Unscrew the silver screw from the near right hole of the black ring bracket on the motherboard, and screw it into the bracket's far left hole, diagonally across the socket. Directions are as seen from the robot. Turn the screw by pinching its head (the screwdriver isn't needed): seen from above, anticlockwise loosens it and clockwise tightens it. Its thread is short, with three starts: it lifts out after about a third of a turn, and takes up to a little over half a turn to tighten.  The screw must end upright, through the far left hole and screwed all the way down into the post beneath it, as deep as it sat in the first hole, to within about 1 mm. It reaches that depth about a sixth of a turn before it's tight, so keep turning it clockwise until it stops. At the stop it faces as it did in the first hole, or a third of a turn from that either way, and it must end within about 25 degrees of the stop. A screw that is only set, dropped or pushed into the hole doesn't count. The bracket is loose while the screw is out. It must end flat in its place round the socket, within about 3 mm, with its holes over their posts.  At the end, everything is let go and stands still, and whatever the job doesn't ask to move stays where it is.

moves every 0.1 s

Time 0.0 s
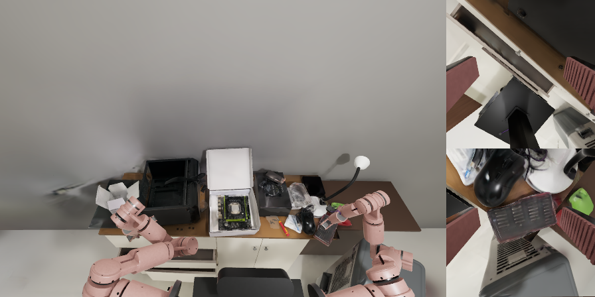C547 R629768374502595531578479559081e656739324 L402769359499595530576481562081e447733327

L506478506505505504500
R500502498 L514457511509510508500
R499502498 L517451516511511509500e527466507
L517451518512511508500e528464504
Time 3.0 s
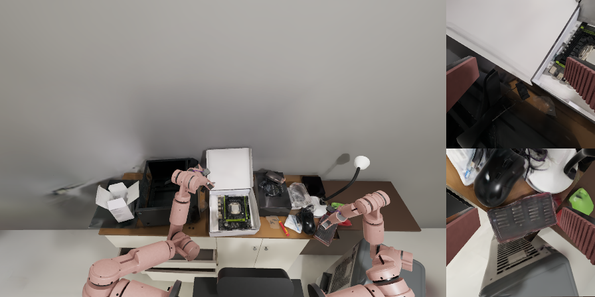C547 R629768374502595531578479559081e656739324 L482746422535577553555529421081e449728333

L564547479490521496500e493507500
L556544474490518495500e494507499
L549541471489515494500e495506499
L540536471490511495500e495506499
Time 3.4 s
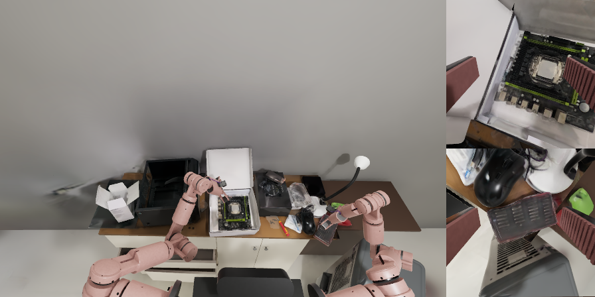C547 R629768374502595531578479559081e656739324 L506764410553580529534512407081e447730333

L531529474491509495500e495506499
L524523478492507495500e496504500
L516516484494504497500e498503499
L508509490497502499500e499502499
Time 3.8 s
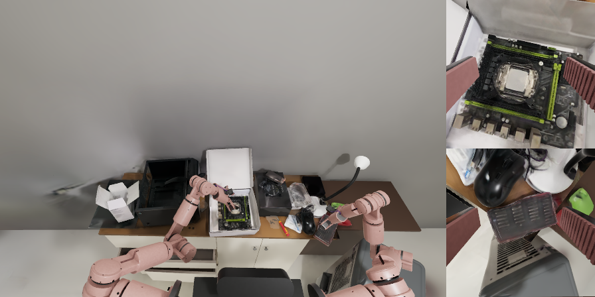C547 R629768374502595531578479559081e656739324 L516773402559579516525500403081e445732332

L503503496e499502499
hold
hold
hold
hold
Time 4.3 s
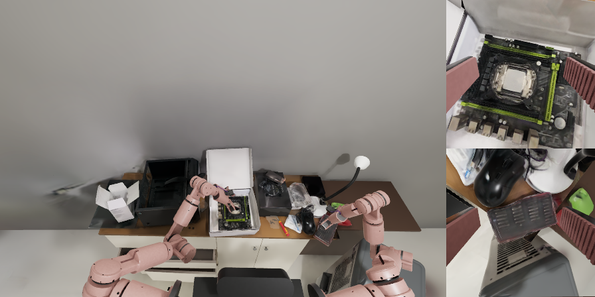C547 R629768374502595531578479559081e656739324 L516774401559579515525500403081e445732333

L504504497500505500460
L507508495500509500460
L505506497500507500460
L504506497500506500463e490496510
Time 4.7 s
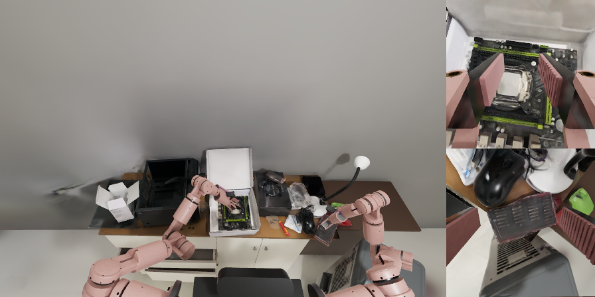C547 R629768374502595531578479559081e656739324 L518777399561579509515500401030e443730335

L505508496500507500478e488495511
L503509497500508500491
L504507497500507500500
L504506498500506500500
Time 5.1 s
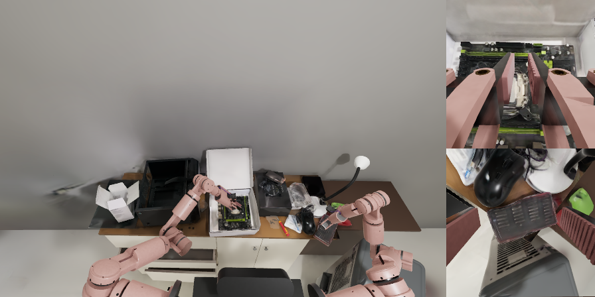C547 R629768374502595531578479559081e656739324 L520780397562579502504499400014e441727339

L503507498500506500500
L503505498500505500500
L502503499
L502502499500502500500
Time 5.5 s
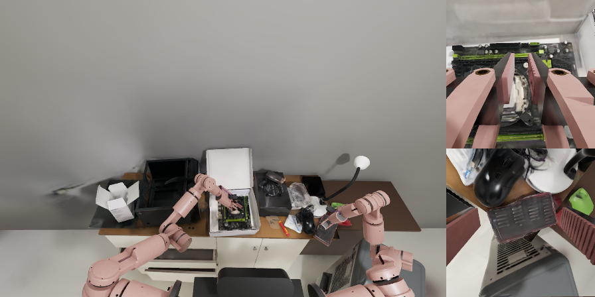C547 R629768374502595531578479559081e656739324 L522783396562579498497499400014e440724341

L502503499500504500500
L502504499500504500500
L502503499500503501500
L502503499500503500500
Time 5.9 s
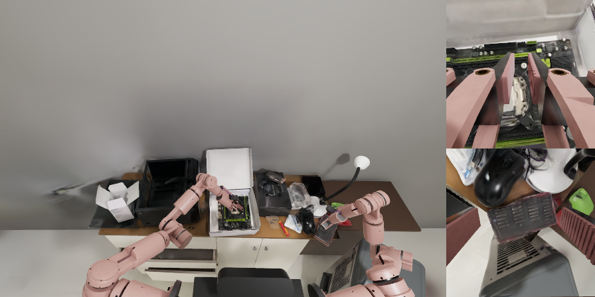C547 R629768374502595531578479559081e656739324 L522784396561579494492499400014e441720343

L502502499501503500500e496493506
L501502499e496493506
L500503500500502500500
L501503500e501492503
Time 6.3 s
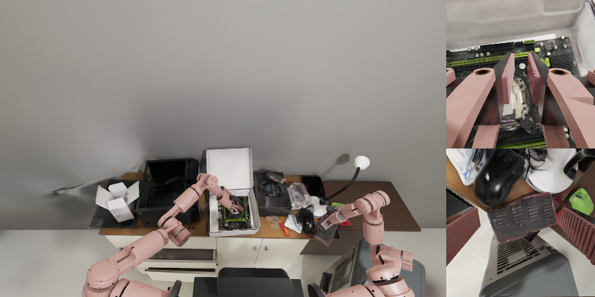C547 R629768374502595531578479559081e656739324 L523786395561579492489499401014e440717345

L501501500
L501501499
L501502499
L501502499
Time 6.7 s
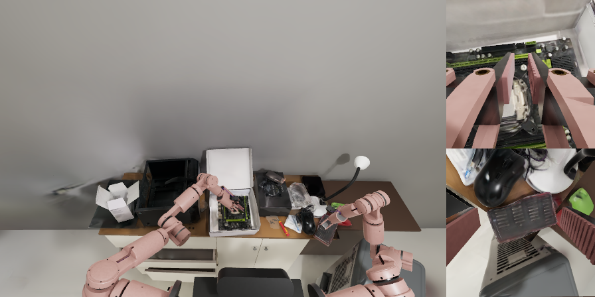C547 R629768374502595531578479559081e656739324 L523786395561579493489500401014e440717345

L501502499
L501502499
L501502499
L501502500
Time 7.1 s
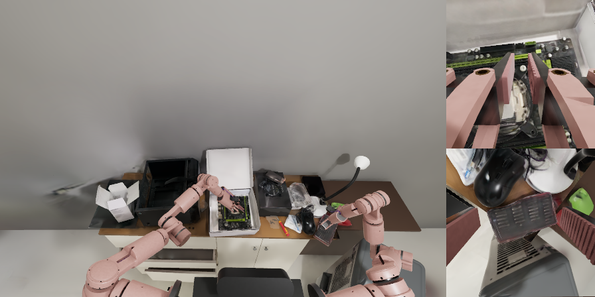C547 R629768374502595531578479559081e656739324 L524787395561579493489500401014e440717345

L501502500
L501502499
hold
hold
